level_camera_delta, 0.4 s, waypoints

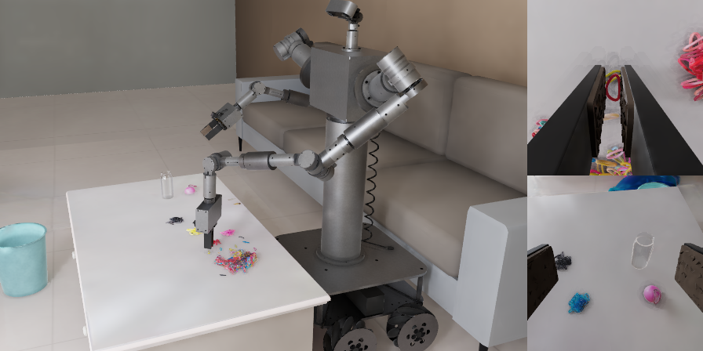R -239 605 2164, -75 60 -28, -33 4 94, 78. L -192 863 1666, -5 100 1, 23 0 97, 9. Camera 897, 0 34 94, 100 0 0

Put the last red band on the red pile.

R500500500 L510496578504517505491
